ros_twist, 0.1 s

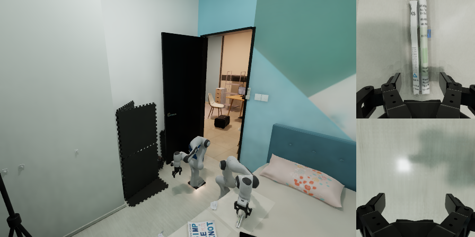R 333 -251 310, -1 -1 -100, -100 0 1, 85. L 419 665 491, 0 -1 -100, 25 -97 1, 55. Camera 1517 1146 1653, -62 -72 -30, -76 65 0

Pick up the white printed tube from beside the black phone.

right_twist: {linear: {x: 0.000, y: 0.000, z: 0.000}, angular: {x: 0.00, y: 0.00, z: 0.00}}
right_gripper: {position: 0.085}
left_twist: {linear: {x: 0.001, y: 0.000, z: -0.029}, angular: {x: 0.00, y: 0.00, z: 0.00}}
left_gripper: {position: 0.055}
